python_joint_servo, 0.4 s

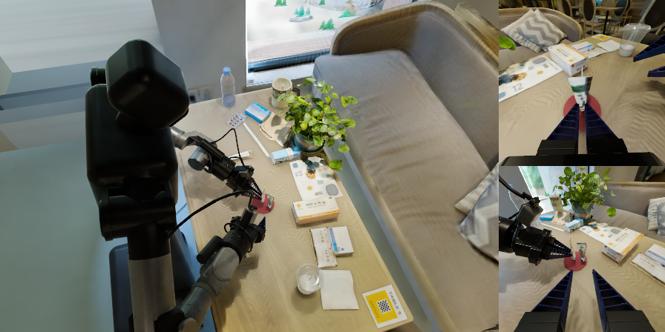R joints 2 -58 44 -117 33 5 -24, 309 -106 109, 64 65 -40, 71 -71 -2, 40. L joints -4 27 -41 -96 21 10 96, 353 -4 48, 64 -64 -41, -71 -71 0, 12. Camera 121 -600 1214, 16 53 -83, 96 -29 0
right.servo_j([0.033, -1.020, 0.775, -2.049, 0.579, 0.087, -0.413])
right.gripper.move(0.040)
left.servo_j([-0.064, 0.471, -0.718, -1.680, 0.374, 0.181, 1.682])
left.gripper.move(0.012)

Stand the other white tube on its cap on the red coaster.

left.servo_j([-0.073, 0.463, -0.722, -1.663, 0.374, 0.172, 1.686])
left.gripper.move(0.008)
